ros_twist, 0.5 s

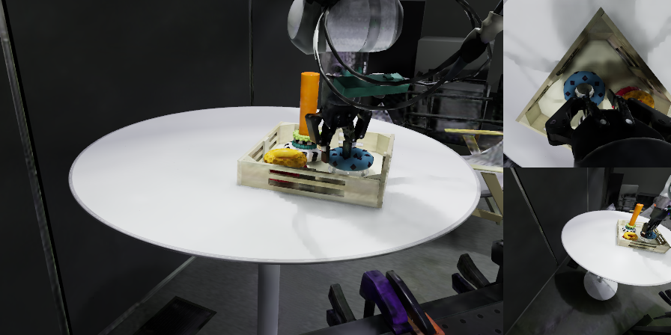R 584 -56 50, 0 -1 -100, -4 100 -1, 46. Camera -159 380 366, 88 -30 -38, -32 -95 1

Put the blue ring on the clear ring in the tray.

twist: {linear: {x: 0.000, y: 0.000, z: 0.134}, angular: {x: 0.00, y: 0.00, z: 0.00}}
gripper: {position: 0.046}
